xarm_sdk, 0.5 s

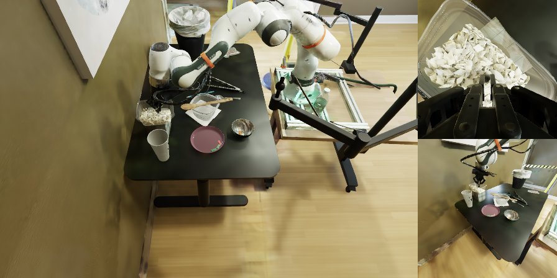R 759 267 187, 18 6 -98, -61 -77 -16, 11. Camera 464 1075 1037, 3 -60 -80, -100 -5 0
arm.set_servo_cartesian([758.7, 267.2, 187.3, -170.7, -5.8, -39.4])
arm.set_gripper_position(103)

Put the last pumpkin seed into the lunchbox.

arm.set_servo_cartesian([752.7, 265.8, 212.1, -170.7, -5.7, -39.9])
arm.set_gripper_position(243)
